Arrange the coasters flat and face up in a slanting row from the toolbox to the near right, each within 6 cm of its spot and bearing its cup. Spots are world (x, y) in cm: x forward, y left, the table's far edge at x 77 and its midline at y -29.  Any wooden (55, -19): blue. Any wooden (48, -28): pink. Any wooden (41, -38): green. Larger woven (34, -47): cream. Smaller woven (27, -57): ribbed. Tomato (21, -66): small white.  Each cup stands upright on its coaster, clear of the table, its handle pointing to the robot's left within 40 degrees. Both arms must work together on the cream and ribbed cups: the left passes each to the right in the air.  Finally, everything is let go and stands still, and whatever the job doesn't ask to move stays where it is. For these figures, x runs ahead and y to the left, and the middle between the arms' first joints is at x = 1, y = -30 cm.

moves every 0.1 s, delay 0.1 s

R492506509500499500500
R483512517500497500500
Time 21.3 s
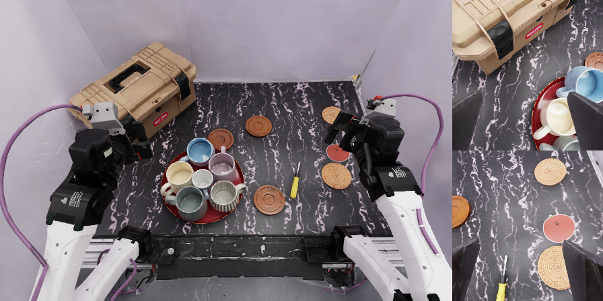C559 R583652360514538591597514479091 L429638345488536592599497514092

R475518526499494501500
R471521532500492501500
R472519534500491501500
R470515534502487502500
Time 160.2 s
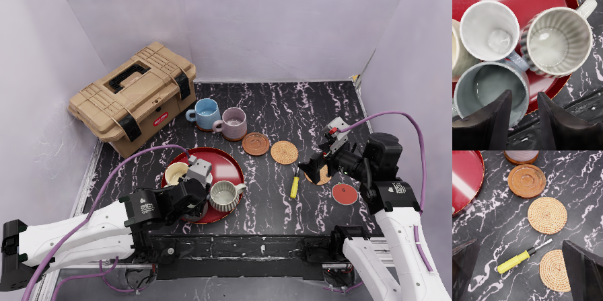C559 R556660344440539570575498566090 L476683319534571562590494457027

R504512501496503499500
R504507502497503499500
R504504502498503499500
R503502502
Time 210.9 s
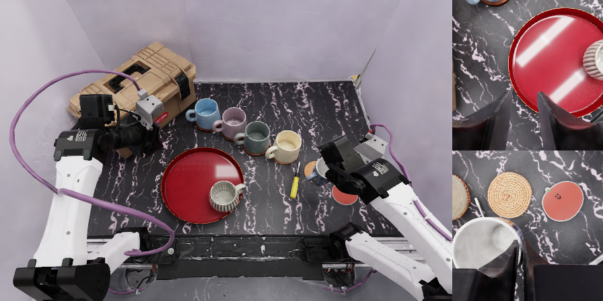C559 R584671332544570557573510432006 L447650349551565557574501433027

R543521488495512496495
R538524489495510498495
R535527491495509499495
R530526492496507499495
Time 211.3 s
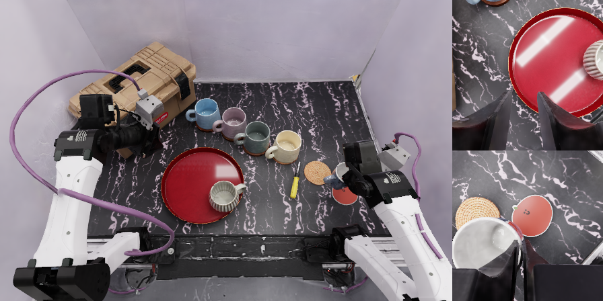C559 R598677329555569546559507419006 L447650349551565557574501433027

R522527495496504500495
R514525498497501500495
R509525499498500500495
R505519499
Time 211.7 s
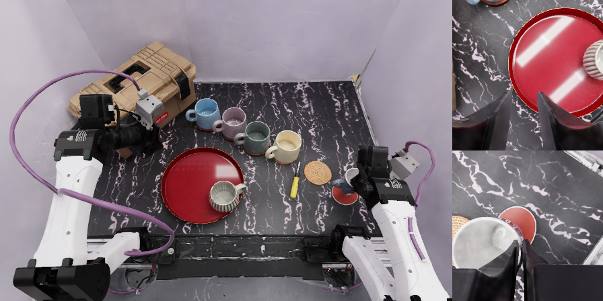C559 R605684328559570541552505415005 L447650349551565557574501433027

R502517499
R500515499
R500516498
R499516496
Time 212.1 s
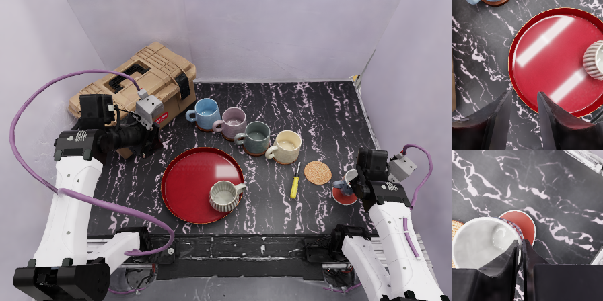C559 R606687328559569541553506415005 L447650349551565557574501433027

R499515497
R499515497
R499515496
R499513496497499501495
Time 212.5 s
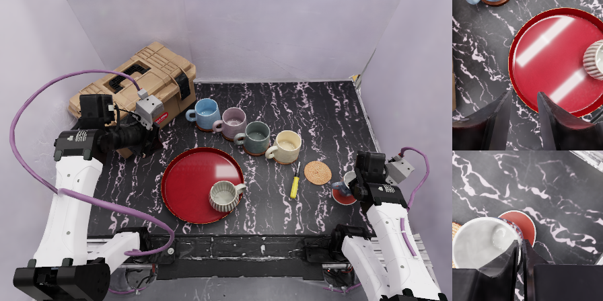C559 R606690329559569542553506415005 L447650349551565557574501433027

R499510496497499501495
R499507496
R499508495497499501495
R499508494497499501495
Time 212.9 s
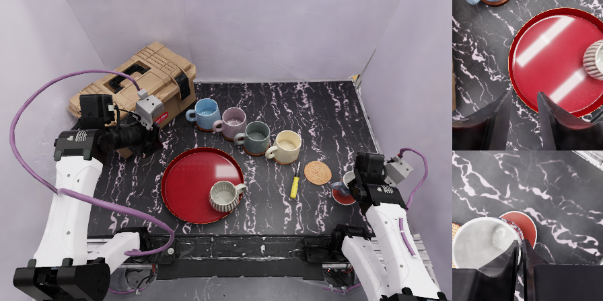C559 R606691329559569542553507415005 L447650349551565557574501433027

R499508494497499501495
R498507495497499501495
R498504496
R499502498
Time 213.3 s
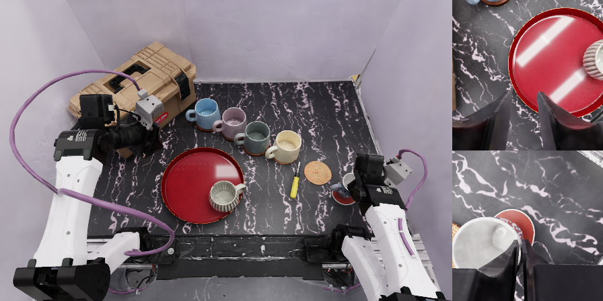C559 R606692328559570541553505415005 L447650349551565557574501433027

R499502498
R499502498
R500501498
R500501498
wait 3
R500501499499500500531 L508504499499500500515
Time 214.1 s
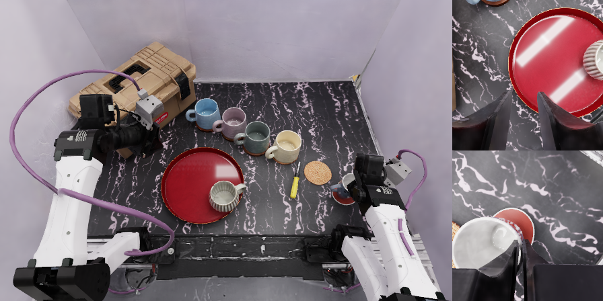C559 R606692328558570541553505416006 L447650349551565557574501433029

R500502499499500500531 L516508497499500500515
R500502499499500500527 L528515494497501502511
R500502499 L536517493496502504500
R500502499 L530511496498500504500
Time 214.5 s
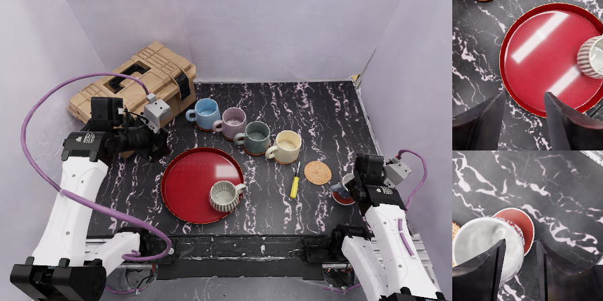C559 R606692328558570541553505416035 L454655347552569551571498430042

R500494499 L528511498497499505500
R500486498 L529514500495498507500
R500478498 L534518499493500509500
R501463499 L539519497492502511500
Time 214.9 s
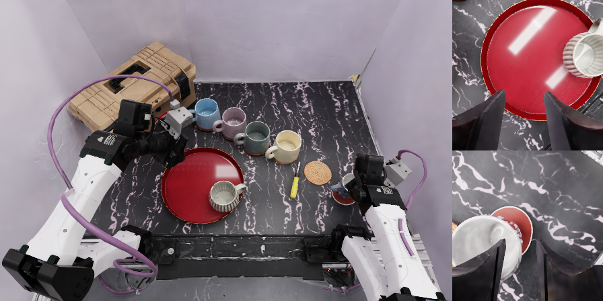C559 R606691327558571540553504416035 L465660343550576542567498426042

R501455499 L537516498493501512500
R501458498 L532507500495500511500
R497466498499493500500 L532507498494501512500
R492474498498487499500 L531509496492502514500
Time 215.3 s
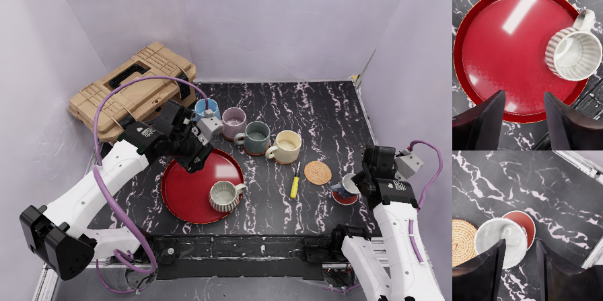C559 R606678328559569543554507416035 L477667342542585532562499421042

R491482499497486499500 L525508495493502512500
R488483503499481499540 L526511492492503514500
R485483506500477498540 L526511490492504515500
R487486506500480499540 L522506492494503512500
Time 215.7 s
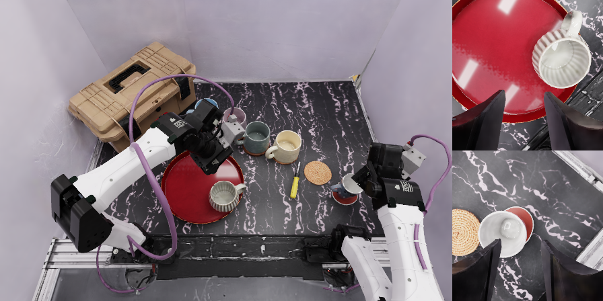C559 R604675328553570548565503424073 L487671340532593521557499418042

R484484509502478498518 L525510491493504514500
R483484511502475498514 L523512489491504517500
R479484513502472498506 L530512489490507520500
R477483515503469498500 L533517486489508522500
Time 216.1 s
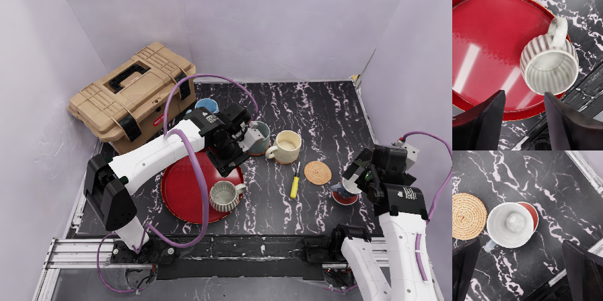C559 R600673328543570558579502439090 L498676339520597511551499414042

R475481517505468498500 L525519483489508523500
R474480519506467498500 L518516483491507523500
R472478520507467498500 L509511486493505520500
R471477521508467498500 L503508487495504517500
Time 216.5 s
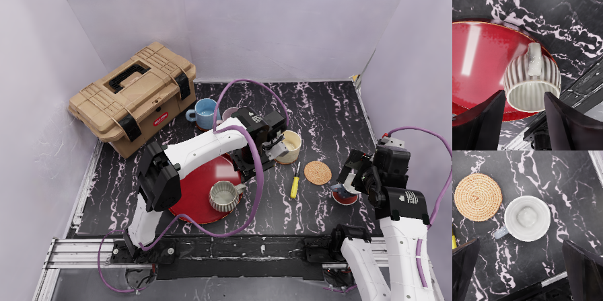C559 R594672330526570567593501463090 L510684336504600500542498409042

R471476521508470498500 L495507489497502512500
R473477520508474499500 L491506492498501509500
R475478518507478499500 L491505494500500506500
R480480517507482500500 L492506495500500505500
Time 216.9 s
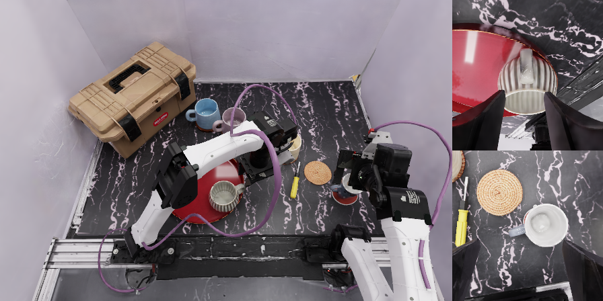C559 R588669333511568572599499485090 L511687335497600497540498409042

R485483514506487500500 L493506495500500505500
R487483513506490500500 L496503497501500503500
R487482513506492500500 L497501498
R486481514507493501500 L497501498
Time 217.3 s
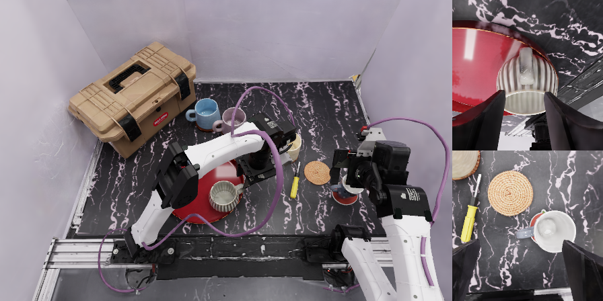C559 R584669335504568573600499496090 L509689334495600496541498409042

R487480514507494501500 L497500497501500503500
R490481513506496501500 L497498498
R493482512506498501500 L497499497
R495484511506499501500 L497498497
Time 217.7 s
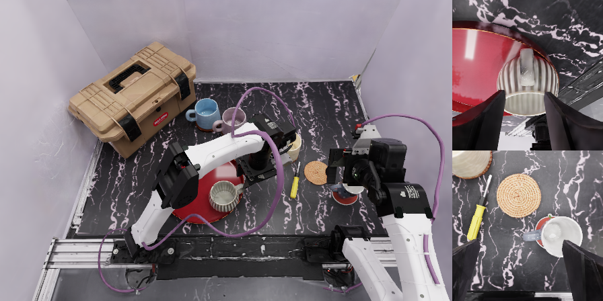C559 R582667336500568574600499501090 L509689334494600497540500409042

R497486509506500501500 L497499498
R498486509506500501500 L497499498
R498486509506500501500 L497499499
R498487508505500501500 L498499499
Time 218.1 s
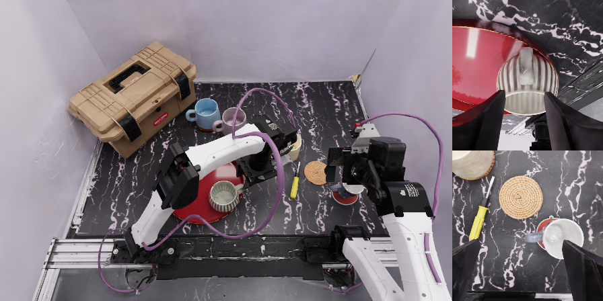C559 R581666337500566575600499501090 L509688334493600497541500409042

R498490506504500501500
R499495503
hold
hold
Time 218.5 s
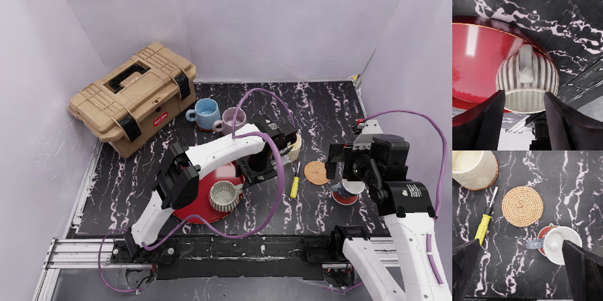C559 R581663338499563578600500501090 L508688334492600497541500409042

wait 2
L500508503
L500517505500499500500
L499527505
L501534505500499500500
L503537505
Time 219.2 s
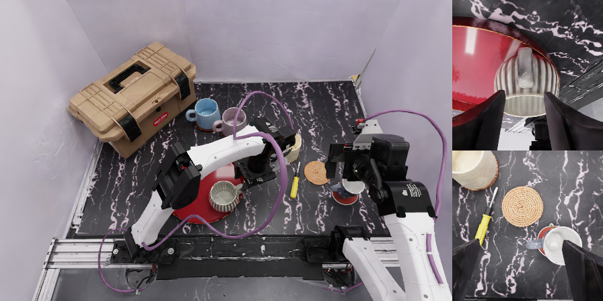C559 R581663338499563577600500501090 L507693333490599495541500409042

L505536506500500499500
L507523505501500497500
L509510504502501496500
L508502503502501496500
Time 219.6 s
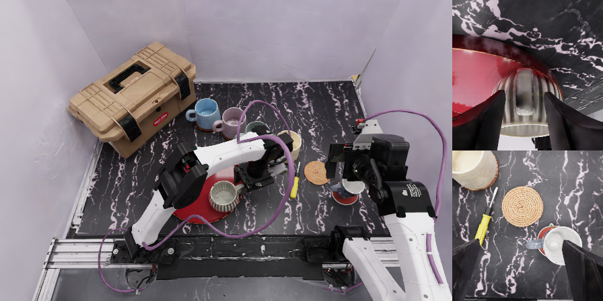C559 R581663338499563577600500501090 L507700333489599495541500409042

L506500503502501496500
L504500504502500497500
L504500504501500497500
L503499503501500497460
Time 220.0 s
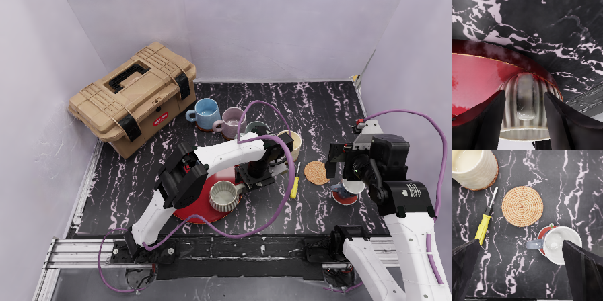C559 R581663338499563577600500501090 L508701333490599495541500409042

L503499503501500498460
L503499502501500498471
L502499502501500498485
L502499502501500498485
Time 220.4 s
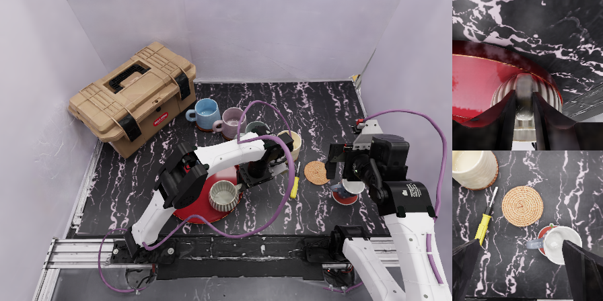C559 R581664338499564577600500501090 L508701333491599496541500409016

L501499501501501499485
L501491500
L501483500
L500471501
L501460502
L499455501
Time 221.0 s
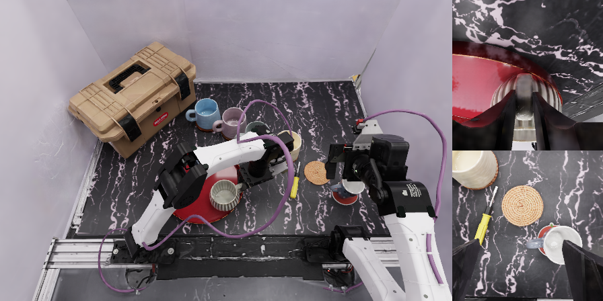C559 R581664338499564577600500501090 L511696335495600498541500409016

L492456496
L487468493497500505490
L484478491496500506490
L485485492496500505490
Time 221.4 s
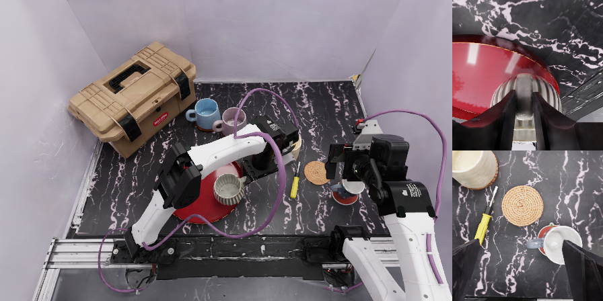C559 R581664338499564577600500501090 L512690336497600499541501409016

L487488492497500505490
L490489493498500504490
L490489494498500504490
L491489495498500503490
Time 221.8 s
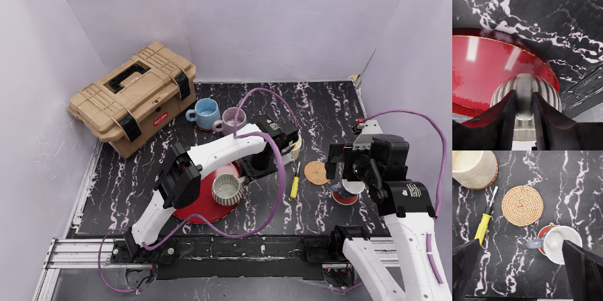C559 R581664338499564577600500501090 L511689335494600498541500409016

L493491496
L494494496
L496496497
L498497499
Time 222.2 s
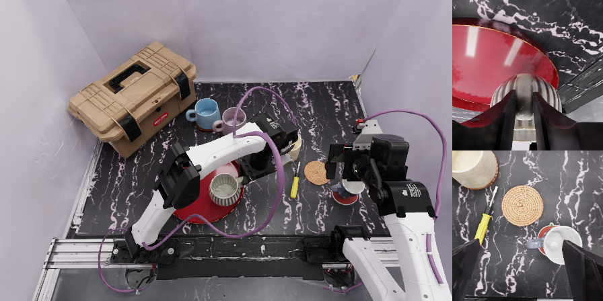C559 R581664338499564577600500501090 L509687334492600496541500409016

L500498500
L501498500
L501498500
hold
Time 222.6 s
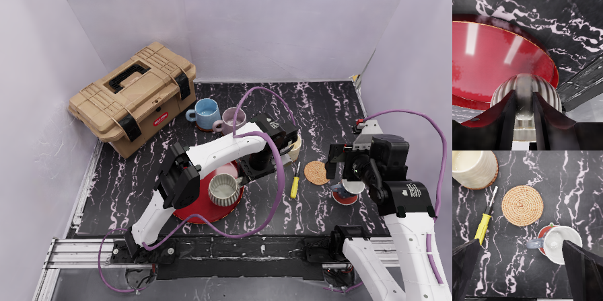C559 R581664338499564577600500501090 L509687334492600496541500409016

hold
hold
L501502501
L501502501
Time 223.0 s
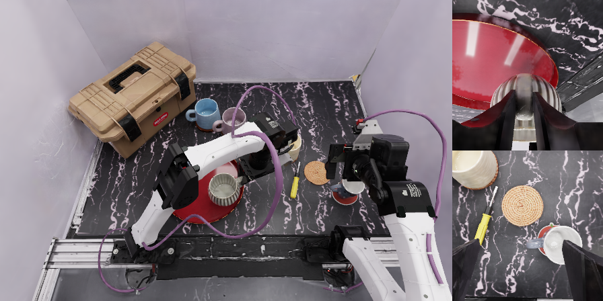C559 R581664338499564577600500501090 L509686334492600497541500409016

L501503501
L498501501500494500490
L495499501500487500490
L492499501499480500490
L488499502499473500490
L486499502499470500490
L486500501499468500490
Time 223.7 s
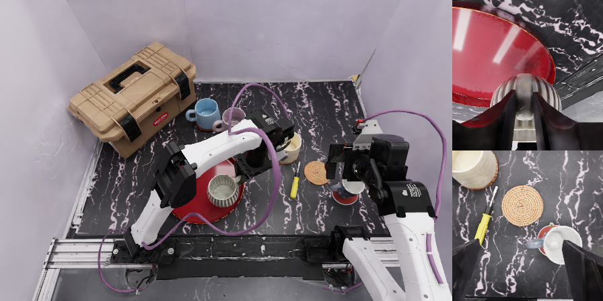C559 R581664338499564577600500501090 L505685335492600496560501420016

L489501500499468499490
L491503499499468498490
R495500500500500500460 L491503499499467498490
R490500499500500500460 L492503500499467498490
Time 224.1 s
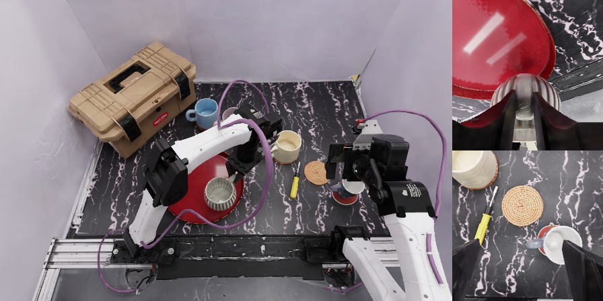C559 R581664338499564577600500501081 L501685335493600494577502437016

R481500498500500500460 L492503501499467498490
R476500497500502499474 L492503501499467498490
R470500496500504499478 L492504500499467498490
R468500496500507498488 L492504500499467497490
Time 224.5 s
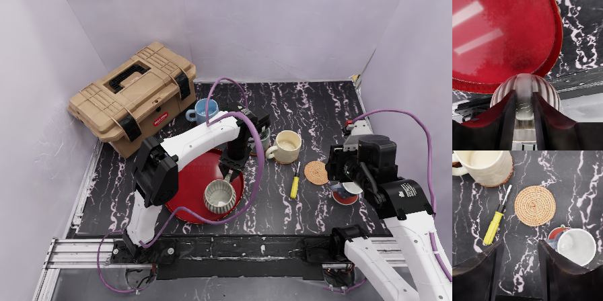C559 R569664337492564576599500510028 L495685336495600494594503465016

R467499497501509497500 L493504500499469497490
R468496499502511497500 L494504501498471497490
R478494501504512497500 L498504501498476497490
R478493501505513497500 L499505501498478497490
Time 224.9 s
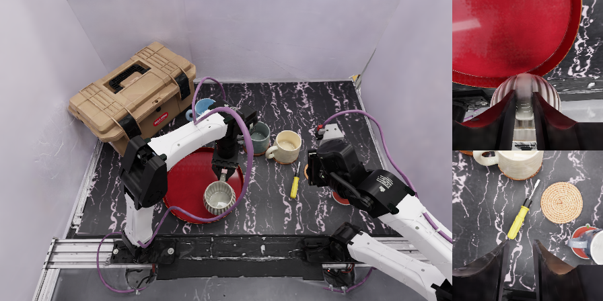C559 R556666335492567574599497513027 L492684336496600494599503487016

R476492501505511497500 L498505500498479497490
R469491499505509497500 L497505499498478497490
R478492501505508498500 L499504500498482497490
R479493501505508497500 L499503501498482496490
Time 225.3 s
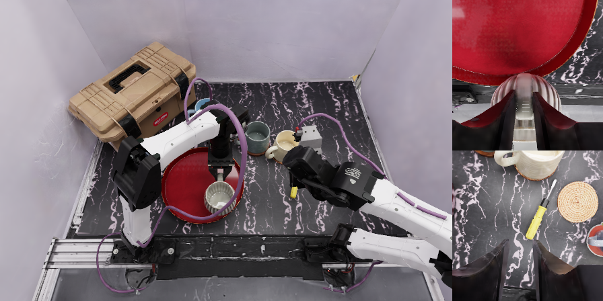C559 R544666334496567574599494511027 L489685336497600493600503504016

R477493501506507496500 L499504501498482496490
R467491500506505495500 L497505500498481496490
R474494500505504495500 L499504500498484497490
R477494500505505495500 L500504501498483496490
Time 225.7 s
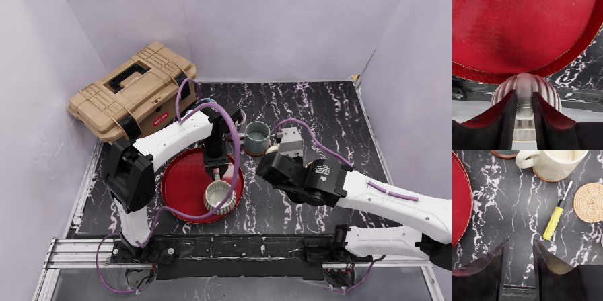C559 R532666332498566575599491510027 L486685337499600494598503518016

R476492500506505494500 L499505502498482496490
R467491500506503494500 L496506501498480496490
R475494500506503494500 L497505501498483497490
R478495500506503493500 L498504502498483496490
